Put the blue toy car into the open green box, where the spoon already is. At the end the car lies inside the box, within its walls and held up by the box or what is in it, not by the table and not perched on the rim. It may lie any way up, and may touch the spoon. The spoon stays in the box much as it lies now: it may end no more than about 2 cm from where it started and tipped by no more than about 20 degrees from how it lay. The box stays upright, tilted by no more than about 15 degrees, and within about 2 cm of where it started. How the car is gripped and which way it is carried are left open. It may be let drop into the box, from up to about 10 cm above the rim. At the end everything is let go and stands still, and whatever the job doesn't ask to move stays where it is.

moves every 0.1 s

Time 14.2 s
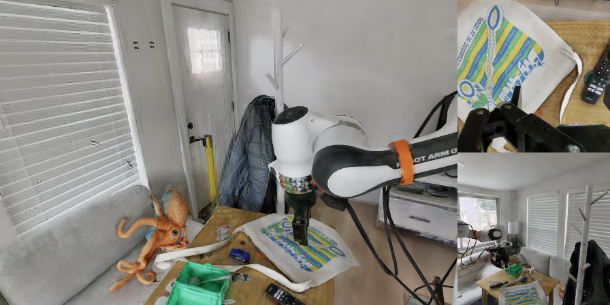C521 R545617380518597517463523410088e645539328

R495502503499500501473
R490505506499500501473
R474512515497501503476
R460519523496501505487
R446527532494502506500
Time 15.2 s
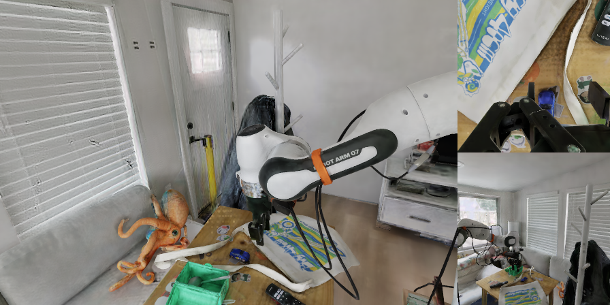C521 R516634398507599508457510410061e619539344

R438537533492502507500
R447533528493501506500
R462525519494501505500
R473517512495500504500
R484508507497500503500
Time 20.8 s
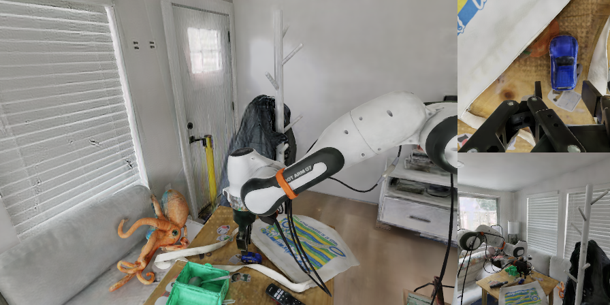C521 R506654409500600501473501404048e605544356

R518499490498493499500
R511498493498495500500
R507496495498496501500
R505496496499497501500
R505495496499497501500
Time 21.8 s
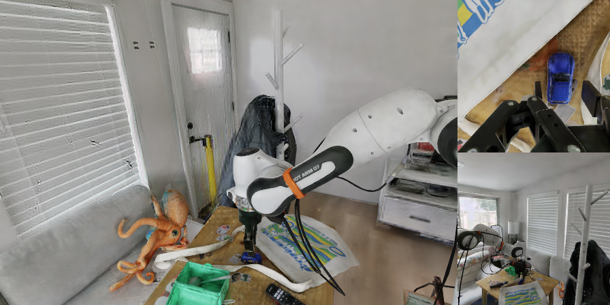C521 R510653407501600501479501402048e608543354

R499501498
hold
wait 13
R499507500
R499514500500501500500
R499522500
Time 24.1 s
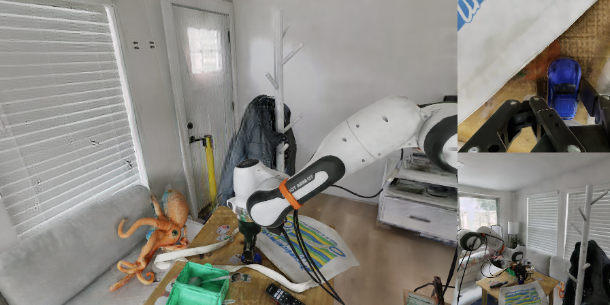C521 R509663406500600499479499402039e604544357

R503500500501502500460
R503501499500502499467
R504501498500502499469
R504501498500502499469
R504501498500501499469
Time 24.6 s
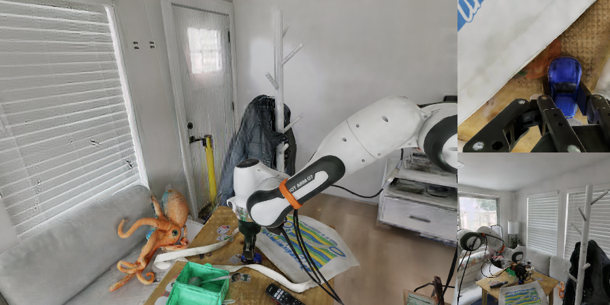C521 R509663407500600500478500402032e604544357

R504501498
R504501498
R504501498
R504501498
R503501499
R503501499
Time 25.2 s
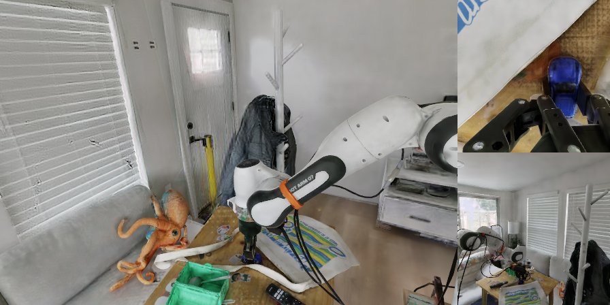C521 R510663406500600500477500403032e605544356

R502501499
hold
hold
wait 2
R500495500
R500489500
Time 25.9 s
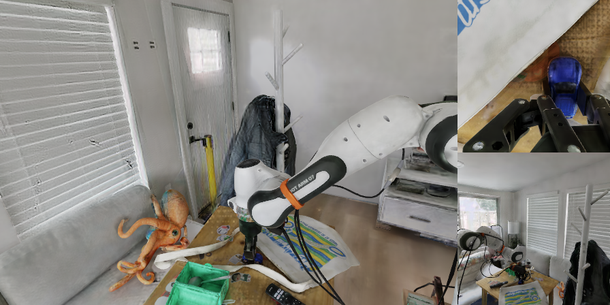C521 R510663406500600500477500403032e605544356

R497472497500501500490
R493455495
R482438486501503501490
R472427478501504501490
R461431467501505502490
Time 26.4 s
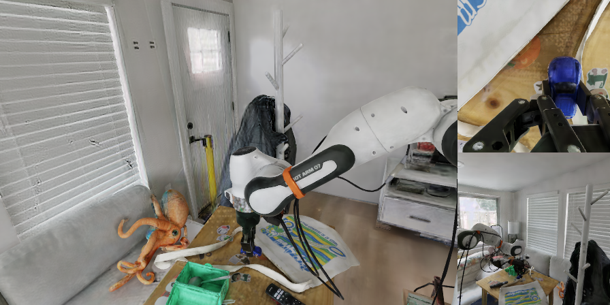C521 R507649401502600500475500403032e608542352

R453439460500505502490
R447455455500505501490
R444467453499505501490
R441481453499505501490
R439492455500505500490
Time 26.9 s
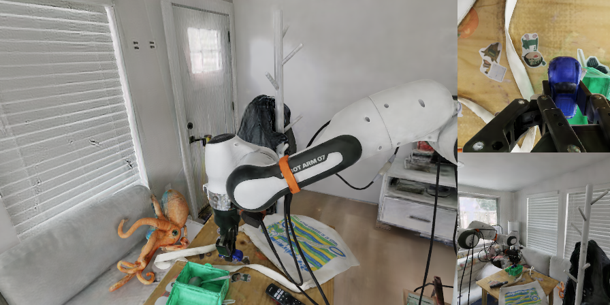C521 R491635380500600500469500405032e605543349

R444501464500505500490
R450506471500504500490
R461506484500503500490
R470504493
R478498501
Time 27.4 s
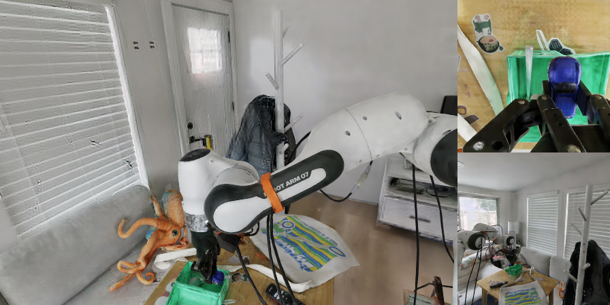C521 R480639369501600499466500406032e595547350

R484494504
R488491506
R489491505
R490491505
R490492505
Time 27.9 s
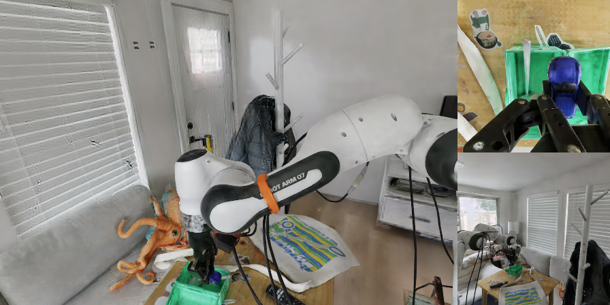C521 R478640369501600499465500406032e594548351

R491493504
R494496503
R497499502
hold
hold
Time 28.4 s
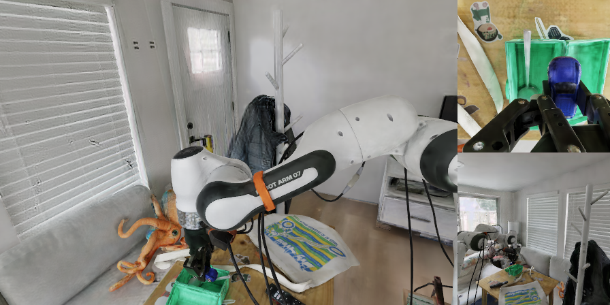C521 R475638370500600500465500406032e592549352

hold
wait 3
R500503505
R500507511
R499516511
R498524510
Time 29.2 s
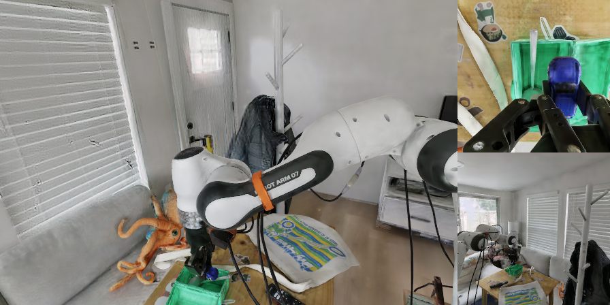C521 R476640372501600500464500407032e592550352

R497524506
R496521503
R497513502501498502490
R498507501501498502490
R498503501501498503540
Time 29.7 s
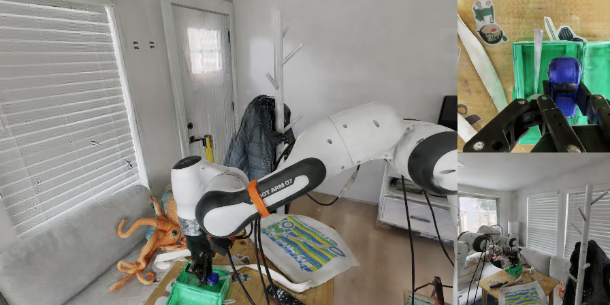C521 R476645373503600499464500407032e590551354

R498502500501498503540
R498502500501498503540
R499501500500498503540
R500500500500498502537
R502498500500498501528
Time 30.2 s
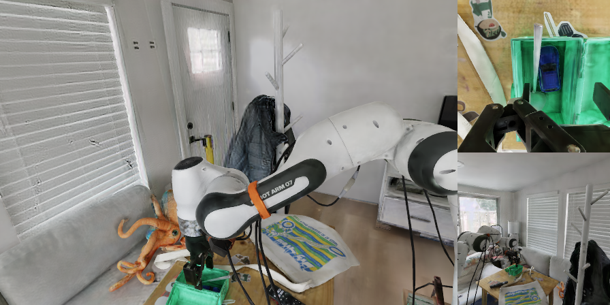C521 R475646373501600500465500406075e590551354

R502491500500499501518
R502486500500499501508
R503471500
R503459500
R504452499
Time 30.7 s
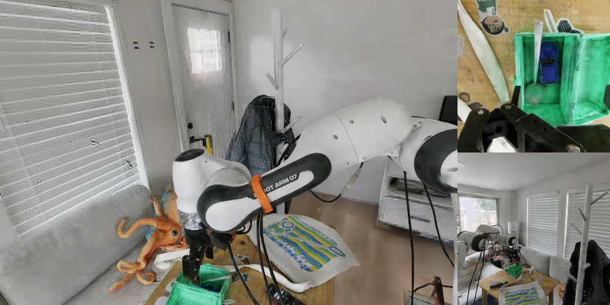C521 R474639373499600501466501406088e592550353

R504450499
R503460497
R502471496498500498500
R502484495497500497500
R501493495497500497500
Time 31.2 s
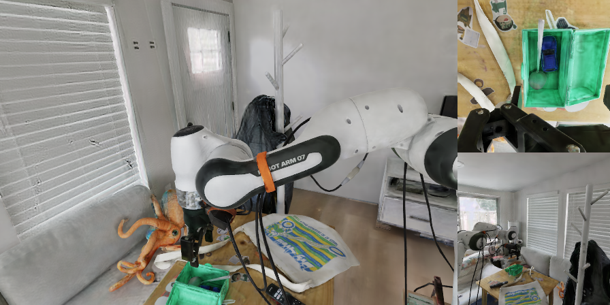C521 R475626374498600503466502406088e594548351

R501497495497500498500
R500498495497500498500
R500498495497500498500
R500498495497500498500
R499499495497500499500
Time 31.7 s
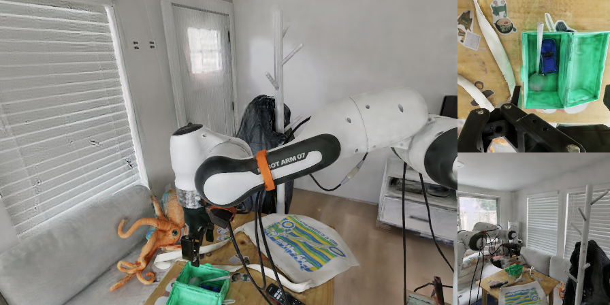C521 R476626374500600502465501406088e594548351

R498500497
R498501499
hold
hold
hold
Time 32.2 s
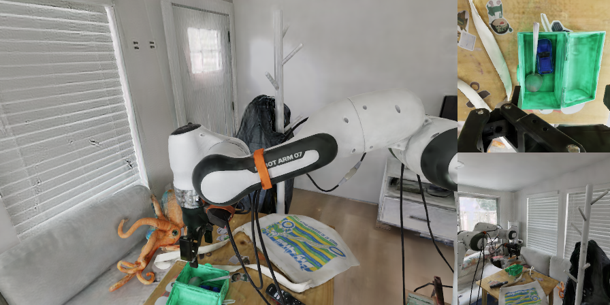C521 R475626373500600500466500406088e593549352

hold
hold
hold
hold
hold
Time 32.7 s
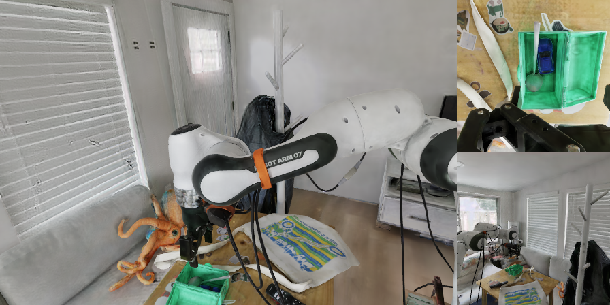C521 R475626373500600500466500406088e593549352

hold
hold
hold
hold
hold
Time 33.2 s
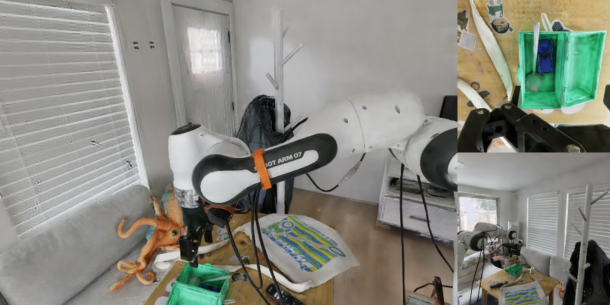C521 R475626373500600500466500406088e593549352

hold
hold
hold
hold
hold
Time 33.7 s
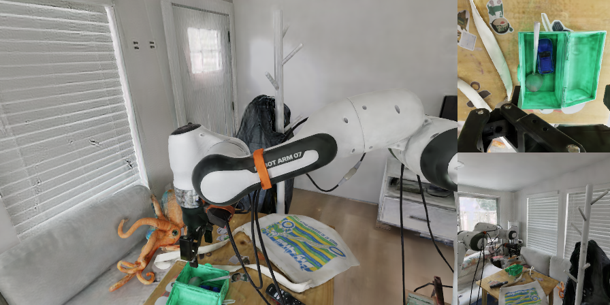C521 R475626373500600500466500406088e593549352

done
